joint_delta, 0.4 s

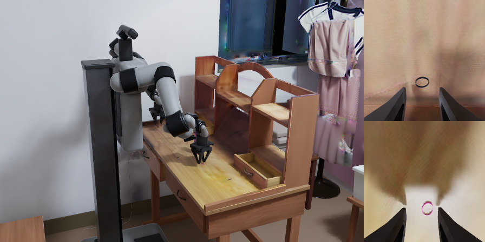R joints -10 61 -55 -136 -55 39 -77, 296 -137 22, -1 -1 -100, 94 33 -1, 32. L joints 7 109 -25 -129 -4 21 -39, 272 421 32, 1 13 -99, -100 1 -1, 33. Camera -432 -1626 831, 36 87 -34, 92 -39 0

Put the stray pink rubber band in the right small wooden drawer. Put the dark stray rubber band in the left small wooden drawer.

R502502504497501500510502 L501501498506498491502501
